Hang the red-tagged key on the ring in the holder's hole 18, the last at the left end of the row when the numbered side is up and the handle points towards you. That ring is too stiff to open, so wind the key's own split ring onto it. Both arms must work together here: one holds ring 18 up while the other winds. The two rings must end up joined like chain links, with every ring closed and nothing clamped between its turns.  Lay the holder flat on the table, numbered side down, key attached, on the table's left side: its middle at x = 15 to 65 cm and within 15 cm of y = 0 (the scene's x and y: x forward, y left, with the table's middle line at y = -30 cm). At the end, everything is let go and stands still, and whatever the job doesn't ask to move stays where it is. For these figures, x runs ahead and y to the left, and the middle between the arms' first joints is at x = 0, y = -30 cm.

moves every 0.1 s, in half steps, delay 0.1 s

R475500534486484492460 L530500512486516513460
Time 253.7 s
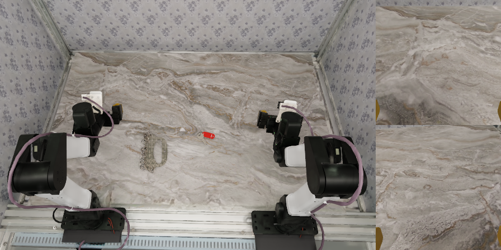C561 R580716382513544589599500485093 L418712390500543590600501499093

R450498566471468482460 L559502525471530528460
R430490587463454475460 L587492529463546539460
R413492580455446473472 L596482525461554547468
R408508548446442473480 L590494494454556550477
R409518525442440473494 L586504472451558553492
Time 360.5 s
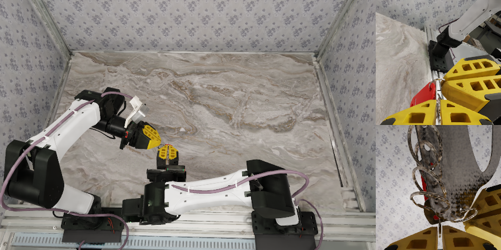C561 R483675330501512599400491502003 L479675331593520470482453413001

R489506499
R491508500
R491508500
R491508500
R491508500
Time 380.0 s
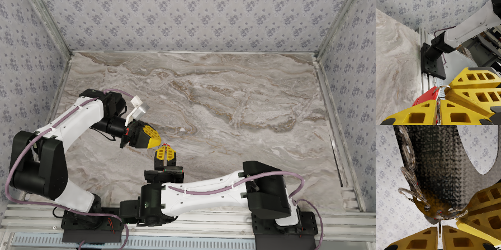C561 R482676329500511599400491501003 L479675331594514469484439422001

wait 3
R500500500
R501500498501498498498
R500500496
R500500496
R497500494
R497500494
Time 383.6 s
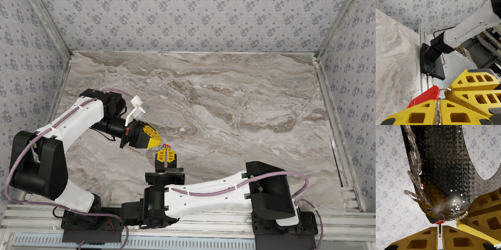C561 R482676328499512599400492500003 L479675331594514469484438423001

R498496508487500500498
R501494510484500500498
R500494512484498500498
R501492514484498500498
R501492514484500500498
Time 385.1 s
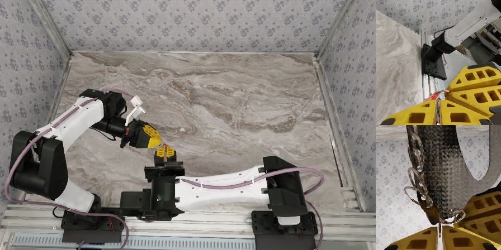C561 R482677329497530595400495498003 L479675331594514470483440422001

R498492504
R499492502
R499492502
R499492502
R499492502
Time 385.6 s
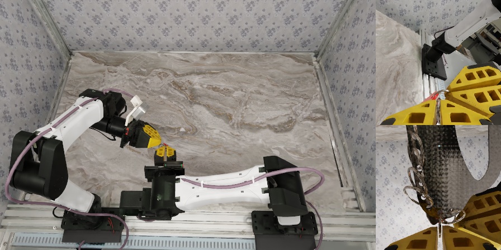C561 R482677329497530595400494498003 L479675332594514470484440422001

R499492502
R499492502
R499492502
R499494502
R498494499
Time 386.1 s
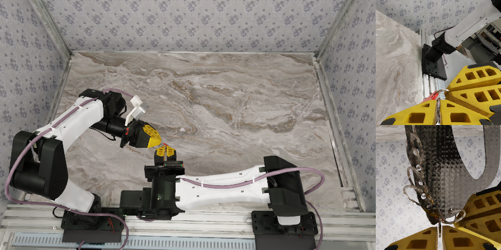C561 R482677329497530595400494499003 L479675332594514470484440422001

R498494499
R499496502
R501496503 L500502496
L500502496
L500502496
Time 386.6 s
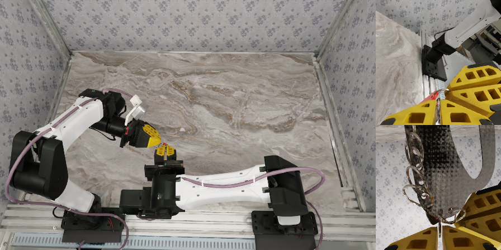C561 R482676329497530595400493499003 L479675332595513470484440422001

L500502496
L500502496
L500502496
L500502496
L500502496
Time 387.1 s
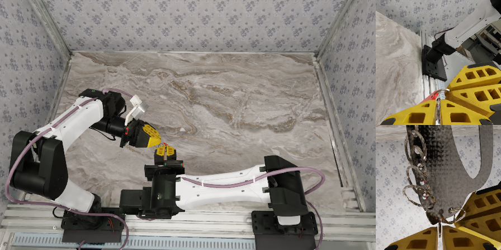C561 R482676329497530595400493499003 L479675332595513470484440422001

L500502496
L500504496
L500504496
L500504496
L501504494497504505500
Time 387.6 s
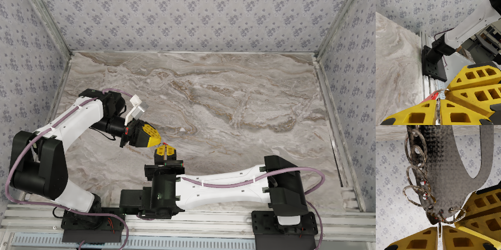C561 R482676329497529596400493499003 L479675332595513470484440422001

L501504494497502505500
L500504496497502505500
L500504496497502505500
L500504496497502505500
L501504494497502505500
L501504494497502505500
R498500499 L500504496497502505500
R499500497 L500504496497504505500
R497498496 L501506494497504505500
R497498496 L501506494497504505500
R498500495 L501506494494502506500
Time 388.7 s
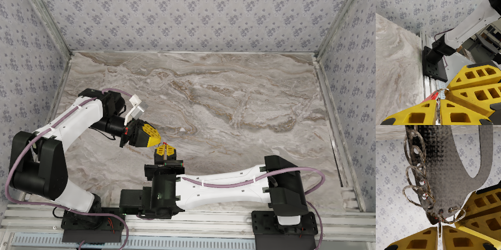C561 R482676330497529596400493499003 L479674332595512471483441421001

R497502494500498500498 L501508494494502506500
R498502492 L501510494494504506500
R498502492 L501510494496504507500
R498502492 L501510494496504507500
R498502492 L501510494494504506500
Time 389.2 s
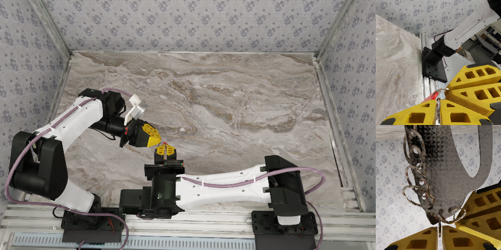C561 R482675330497529596400492499003 L479674332595512471483441421001

R498502492 L501510494494504506500
R498502492 L501510494493504508500
R498502492 L501510494493502508500
R498502492 L500510496493502508500
R498502492 L500510496493502508500
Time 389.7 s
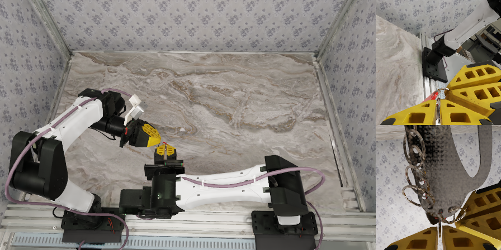C561 R482675330497529596400492499003 L479674332595512471483442420001

R498502492 L501510494493504508500
R497504489 L501510494493504508500
R497504489 L501510494493504508500
R498504487501496498498 L501510494493504508500
R498504487 L500510496494504506500
R499506486 L500510496494504506500
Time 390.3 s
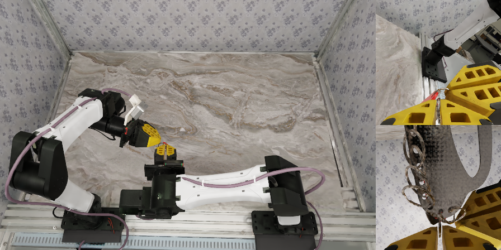C561 R482675329497529596400492499003 L479674332595512471483441421001

R499506486 L500510496496504507500
R499506486499496497498 L502510496496502507500
R499506486 L501512498496502507500
R499506486 L503512499496502507500
R499506486 L501512498496504507500
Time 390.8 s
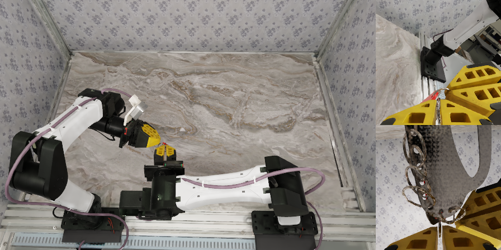C561 R482675329497528596400492499003 L478674331595512471483440422001

R499506486 L501512498499504506500
R499506486 L501512498499504506500
R500506488 L503512499499504506500
R500508488 L503512499499504506500
R500508488 L503512499499504506500
R500508488 L503512499499504506500
R499508486497496496498 L503512499499504506500
R500508484497494496498 L503512499499504506500
R500508484497494496498 L503512499499504506500
R499508481497494496498 L503512499499504506500
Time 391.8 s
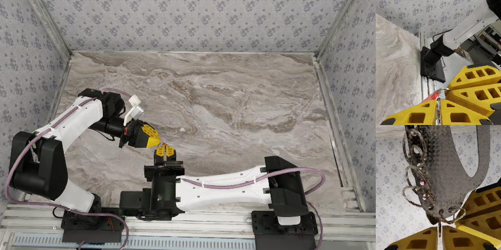C561 R482675329496528596400492499003 L478674331595512471483440422001

R499508481498494495498 L502512501499504506500
R500510479498494495498 L502512501499504506500
R500510479498492495498 L504512502500504504500
R500510479498492495498 L504514502502504505500
R500510479497492496498 L503514504502502505500
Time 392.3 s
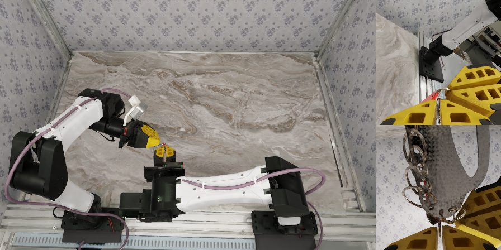C561 R481675328495528596400492498003 L478673331595512470483438423001

R501510478498492495498 L504514505502502505500
R500510479498494495498 L504514505503502506500
R502512480498494495498 L503514504504504505500
R500514479497494494498 L502516505505504503500
R501514482497494494498 L503516506507504504500
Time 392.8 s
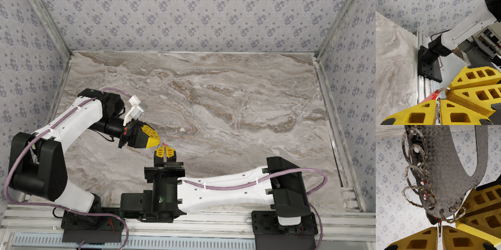C561 R481674328495527596400491497003 L478673330595512470484437424001

R501514482497494494498 L503516506504504505500
R501516482497494494498 L504516509504502505500
R501516482497494494498 L504516509504502505500
R501514482497494494498 L502516508504502505500
R500514484497494494498 L502516508504502505500
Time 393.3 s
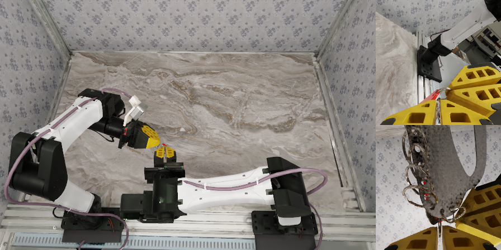C561 R481674327495527596400491497003 L478673330595512470484437424001

R500514484497494494498 L502516508505502503500
R500516484497494494498 L502516508507502504500
R500516484497494494498 L502516508507502504500
R501518485488498498498 L504518509511504506500
R503520486477502501498 L504518509514504508500
R502522488469504503498 L503520511520506509500
R502524488460506506498 L502520513525506509500
R502528492458508507498 L503524515528506511500
R502532492457508508498 L502526517533508511500
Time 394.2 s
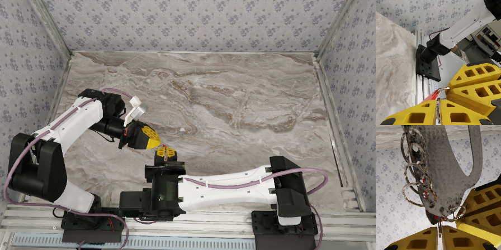C561 R482674327495538592401485501003 L479673329594512469483437424001

R502534492455508507498 L503526520536508513500
R502536492454508509498 L503526520536508513500
R503534490451508510498 L503526520537508511500
R504534489450506512498 L502526517537508511500
R505532487449506513498 L502524517535508510500
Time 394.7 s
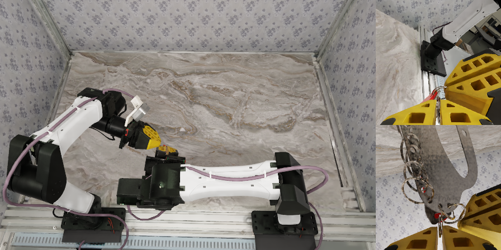C561 R482675328496552585403479509003 L479674330593517468483443420001

R506530485448504517498 L502522517535508510500
R506526485446504520498 L502518517536506508500
R505526482446504520498 L501518514536506508500
R504526480444500520498 L501518514534506509500
R502528476440498518498 L500520513527506508500
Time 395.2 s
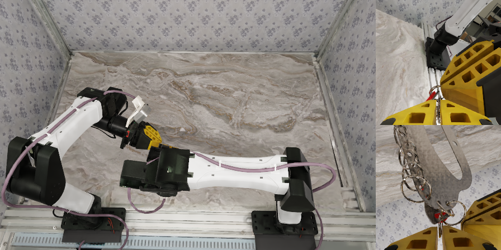C561 R483677329492569572407469519003 L479675330592522468481453414001

R503526474439496517498 L500520513525506509500
R500526470439492517498 L499518511523506508500
R499524468438490514498 L499518511523506508500
R499522465437488516498 L499518511523506508500
R499522465446488512498 L499518511521504507500
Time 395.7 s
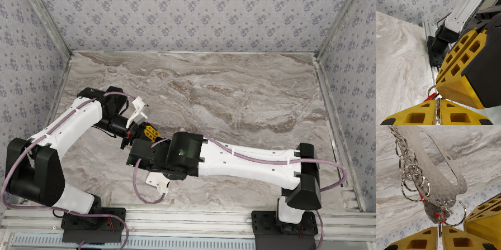C561 R483678329485580558410464526003 L479675330592523467480457412001

R499520465458488507498 L499516511519504508500
R499518463465488501498 L499516511519504508500
R500518466470490502498 L499516511517504507500
R501518469470490502498 L500514509514502508500
R501518469470490500498 L500512509511502506500
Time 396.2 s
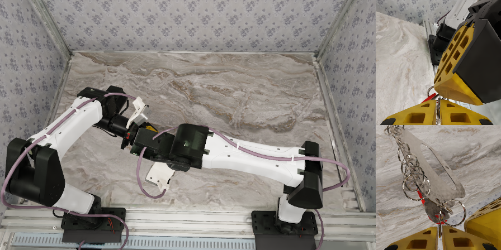C561 R483678329482584550412463529003 L480675330591525467479460411001

R499516465472490501498 L498512508509500505500
R499514465475492500498 L497510505504500505500
R500512466478492499498 L497508505
R499512468481492501498 L497508505
R497510471483494502498 L497508505
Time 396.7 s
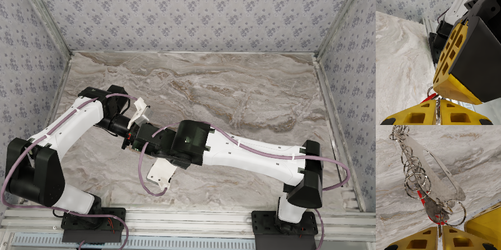C561 R483679329481587546411465530003 L480676330590526466477462410001

R495510472486494501498 L496508507
R496508475487494502498 L496506507
R497508480491496500498 L496502507
R498506483493496501498 L497500505
R499506486494496499498 L497500505
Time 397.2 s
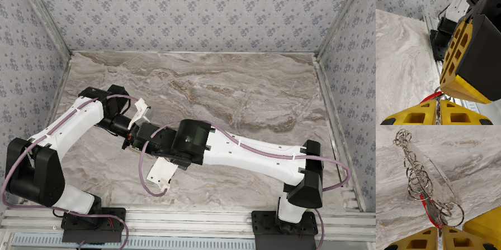C561 R483679327479588542412465530003 L480677330590528466477464409001

R499506486494496499498 L497500505
R499506486494496499498 L497500505
R499506486494496499498 L497500505
R499506486494496499498 L497500505
R499506486494496499498 L497500505
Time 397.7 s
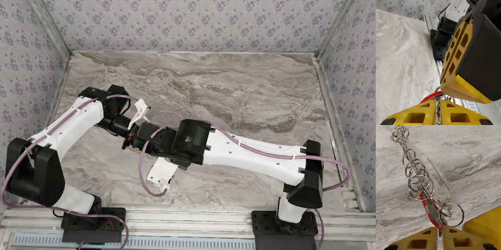C561 R483679327479588542412465530003 L480677330590528466477464409001

R499506486494496499498 L497500505
R499506486494496499498 L497500505
R499506486494496499498 L497500505
R499506486494498499498 L497500505
R499506486494496499498 L497500505
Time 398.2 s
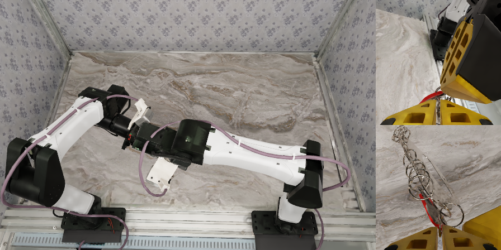C561 R483679327479588542412465530003 L480677330590529466477464409001

R499506486494496499498 L497500505
R499506486494496499498 L497500505
R499506486494498499498 L497500505
R499506486494496499498 L497500505
R499506486494496499498 L497500505
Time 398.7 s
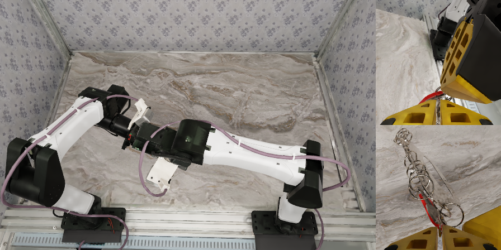C561 R483679327479588542412465530003 L480677330590529466477464409001

R499506486494496499498 L497500505
R499506486494496499498 L497500505
R499506486494498499498 L497500505
R499506486494498499498 L497500505
R499506486494496499498 L497500505
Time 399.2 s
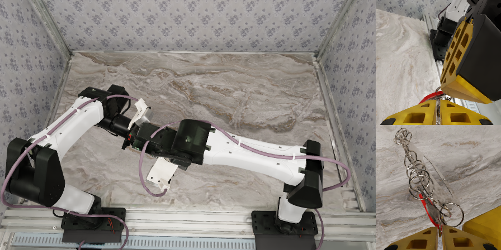C561 R483679327479588542412465530003 L480677330590529466477464409001

R499506486494496499498 L497500505
R499506486494496499498 L497500505
R499506486494496499498 L497500505
R499506486494498499498 L497500505
R499506486494498499498 L497500505
R500506487494496499498 L497500505
R499506486494496499498 L497500505
R499506486494496499498 L497500505
R499506486494498499498 L497500505
R499506486494498499498 L497500505
R498506487484496505498 L497498505498498499500
R498504487472494510498 L496496503
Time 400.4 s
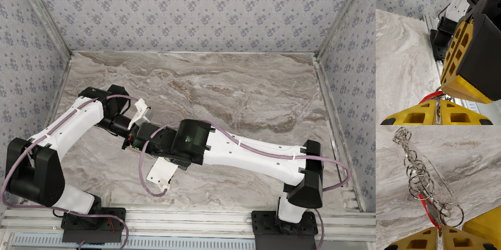C561 R483679327479588542412465531003 L480677330590529466477464409001

R498504487463494514498 L495494502502498496500
R496502486459494516498 L495492502
R496500486459492516498 L493490501503496495500
R493500487458492518498 L494488499503496495500
R493498487458492518498 L492488498503496495500
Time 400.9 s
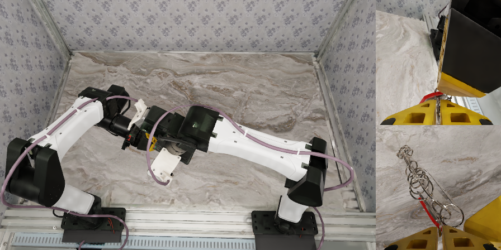C561 R483679327471593524414464537003 L480677330589529466476467409001

R493498487458492518498 L491488495501496494500
R493500487458490518498 L491488495501496494500
R493502487457490520498 L491488495499498493500
R495504484455490519498 L492490493499498493500
R494506481454490518498 L495492493497498494500
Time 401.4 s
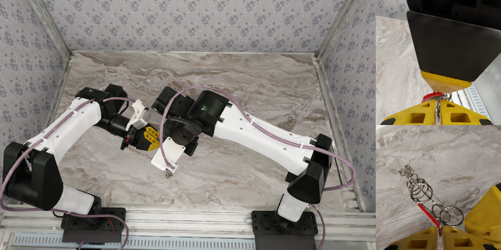C561 R483678327459591503418462542003 L479675329590529467475474407001

R495508477454490518498 L494496490496500495500
R493512476451488519498 L494498490496500498500
R491516475448488520498 L494502490496500500500
R489520474446488520498 L492506489496500503500
R490524472444488520498 L492510489495502504500
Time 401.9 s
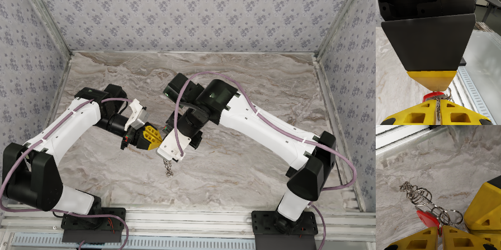C561 R483675327448584484421461547003 L480673329592524468472480406001

R488526471441488520498 L493512487495502504500
R489528469438488521498 L493512487494502506500
R489526469437488520498 L493512487493502505500
R489526469434488521498 L493512487493502505500
R491526470433490523498 L494512485491504504500
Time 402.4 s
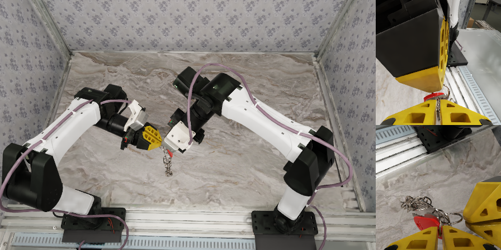C561 R483676327440574468424461552003 L480673329591524467471485406001

R494524469430492524498 L494510485488502505500
R494522469430492524498 L496508486486502504500
R495520472440492518498 L495508488486502504500
R495520472450494512498 L497508489486500504500
R496518475458496507498 L498506492486500504500
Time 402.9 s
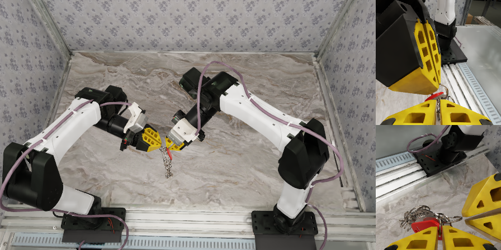C561 R483677326434557452426463557003 L479674328590526466469486406001

R499516477461496504498 L498502495489498503500
R498516478464498503498 L498502495490498501500
R498516478464498503498 L498502495490498501500
R500514479467498502498 L500502496490498501500
R501512482473498499498 L499500497491498500500
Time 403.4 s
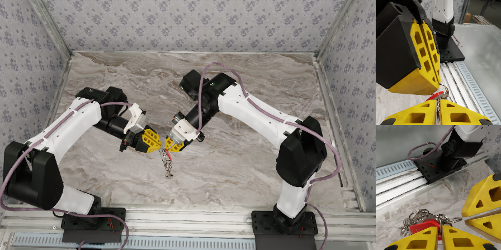C561 R482678326433551447427466559003 L479675327590527465468484407001

R501508485481498497498 L500496500492498498500
R503504486489498496498 L502494501493498496500
R506504489493500496498 L503492504494498494500
R505502491496500495498 L503492504497498494500
R507502492 L503492506498498495500
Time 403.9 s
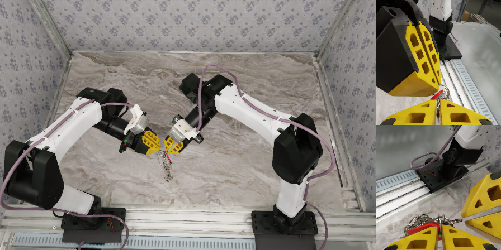C561 R482678325432546443427469561003 L478676326589528464468480407001

R506502494 L503492506501496494500
R506502494 L503492506501496494500
R506502494 L503492506501498494500
R505502496 L502490508504498493500
R505502496 L502492508504498493500
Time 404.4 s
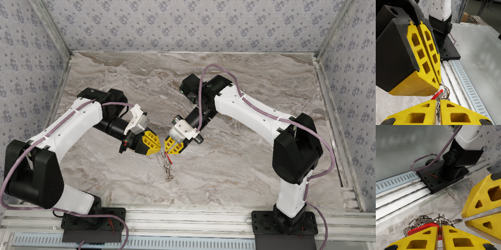C561 R482679324432546442427470561003 L479676326589527463469478408001

R505502496 L502490508504498493500
R504504497 L502490508504498493500
R503504499 L502490508504498493500
R501506503 L502492508504498493500
R500508504 L502492508504498493500
R500508504 L502490508504498493500
R499508506 L502490508504498493500
R501506507 L502490508504498493500
R501506507503500495498 L502490508504498493500
R501506507503500495498 L502488508505498491500
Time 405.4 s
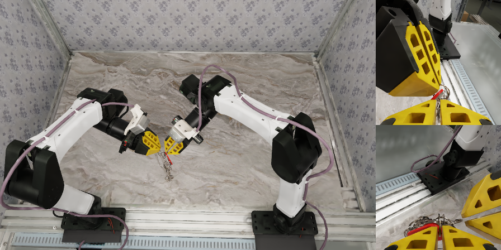C561 R482679324432545441427471562003 L478676326589528463469478408001

R501506507504500493498 L502488508505498491500
R501504507506500494498 L503488506503498490500
R501504507506500494498 L503488506503498490500
R501504507506500494498 L502488508503498490500
R501504507506500494498 L502488508503498490500
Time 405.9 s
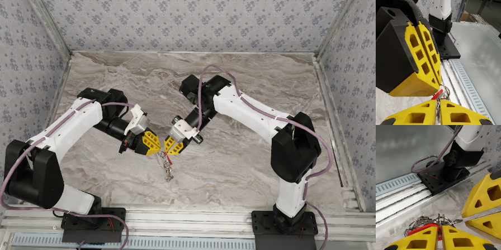C561 R482679324432544441427471562003 L478676326589528463469478408001

R501504507506500494498 L502488508503498490500
R501504507506500494498 L503488506505498491500
R501504507506500494498 L503486506505496491500
R501504507506500494498 L502486508505496491500
R501504507506500494498 L502486508505496491500
R501502507507500495498 L503486506505498491500
R501502507507500495498 L503486506505498491500
R501502507507500495498 L502486508505498491500
R501502507507500495498 L502486508505498491500
R501502507507500495498 L502486508505498491500
R501502507507500495498 L502486508505498491500
R501502507507500495498 L503486506505498491500
R501502507507500495498 L502486508505498491500
R501502507507500495498 L502486508505498491500
R501502507507500495498 L502486508505498491500
R501502507507500495498 L502486508505498491500
R500502509507500495498 L507484504505498491500
R497504510507500495498 L509482500505498491500
R496504511507500495498 L511482497505496491500
R495504513506500497498 L513480493506498489500
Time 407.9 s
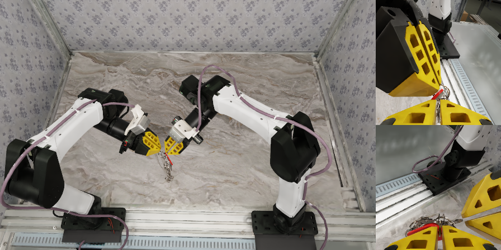C561 R482680324433544440427473562003 L479677326589528463469476408001

R494502515510500499498 L509478496507498490500
R493500517512500500498 L508476498506498489500
R493502517512500500498 L507478499506498489500
R492502519512500500498 L507478499508500489500
R492502519513500500498 L507478499508500489500
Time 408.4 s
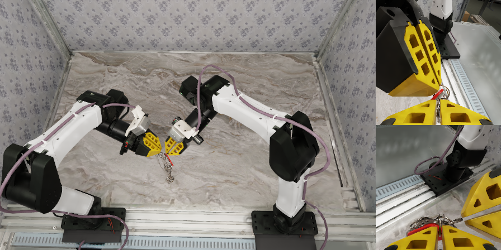C561 R482680324434544439426475563003 L479677325589529464471476408001

R493502517513500500498 L507478499508500489500
R493504517512500502498 L507480499507500488500
R491506516512500502498 L507482499503500490500
R492508514511500504498 L505484498500500491500
R492508514510500503498 L505484498499500493500
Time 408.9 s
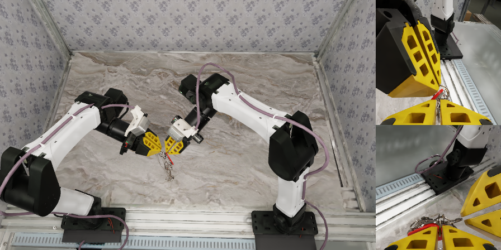C561 R482679324434546440426475562003 L479676326589529466471479407001

R493506512510500503498 L505484496499500493500
R492506511509500505498 L504486497499500493500
R493506510507500504498 L505486496498500492500
R493506510507500504498 L505488496497502494500
R493504508505500503498 L505488496497502494500
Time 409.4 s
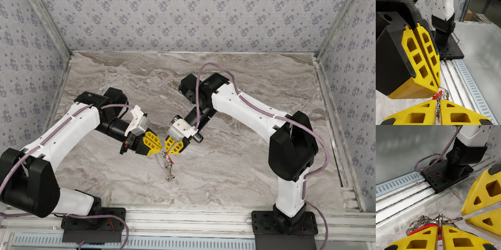C561 R482679324435547440426475562003 L479676326590529466471481406001

R493504508 L504488497497500494500
R493504508 L504488497497500494500
R493504508 L504488497497500494500
R493504508 L504488497497500494500
R493504508 L504488497497500494500
R493504508 L504488497497500494500
R496504507 L504488497497500494500
R498504508504502502498 L504488497497502494500
R501504510 L504488497497500494500
R504502509 L504488497497500494500
R502502508 L504488497497500494500
R502502508 L504488497497500494500
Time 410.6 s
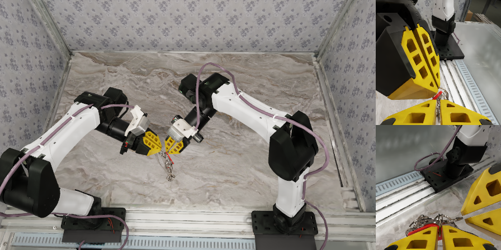C561 R482679325435547441426474562003 L479676326590529466471481406001

R502502508 L505488496497500494500
R502502508 L505488496497502494500
R502502508 L505490496497500494500
R501502507 L503490495496500495500
R502502505 L503490495496502495500
R502502505 L503490495496502495500
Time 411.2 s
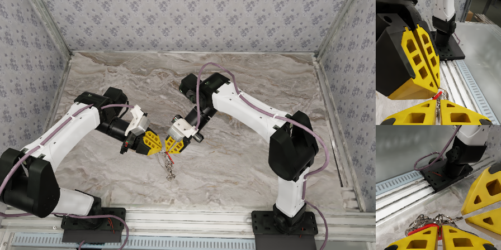C561 R482679325434547441426474562003 L479676326590529467471482406001

R502502505 L503490495496502495500
R502502505 L503488495496502495500
R503502506 L503490495496502495500
R506502506504504502498 L503490495496502495500
R507502504 L503490495496502495500
R509502505 L503490495496502495500
R509500505 L503490495496502495500
R510498503 L503490495496500495500
R508498502 L503490495495500497500
